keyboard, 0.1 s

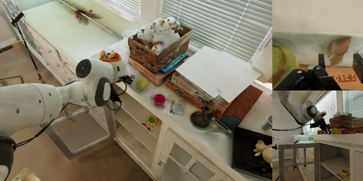R -37 669 636, 44 70 56, -78 -1 62, 42. Camera 1081, 0 77 63, 100 0 0

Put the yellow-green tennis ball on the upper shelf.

> d2 r14 s10 k2 j1
